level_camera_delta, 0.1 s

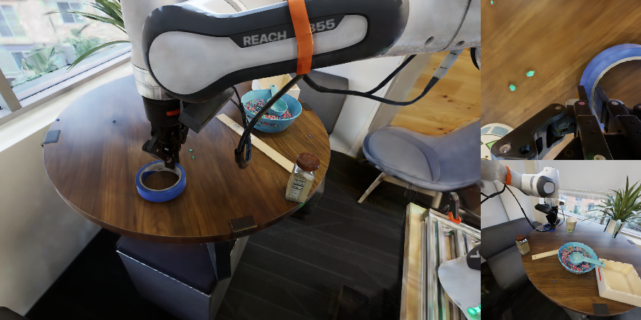R -113 365 383, -1 100 0, -36 0 -93, 13. Camera 400, 6 67 74, 100 -10 0

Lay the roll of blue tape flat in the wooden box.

R529464530500502498487
